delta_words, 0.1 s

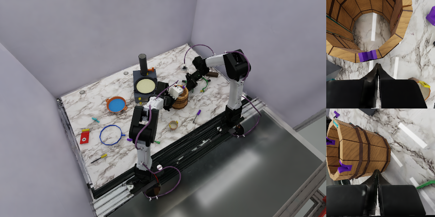R 155 885 708, -79 50 -36, 5 63 77, 0. L 54 886 579, 54 72 44, 65 -2 -76, 0. Camera 940, 0 85 53, 100 0 0

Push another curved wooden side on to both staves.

R left 8 up 8 near 1 tipaway 2 tipleft 1 L right 7 up 10 away 14 tipaway 1
